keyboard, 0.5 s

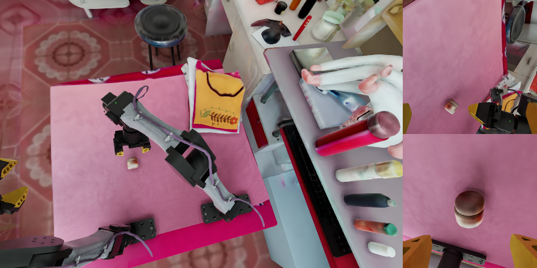R -181 693 159, -16 91 -39, 93 27 24, 63. L -449 572 49, 22 65 73, 11 -75 65, 93. Camera 776, 10 94 32, 99 -11 0

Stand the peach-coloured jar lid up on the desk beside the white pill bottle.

R> a9 f35 s16 k1 l1
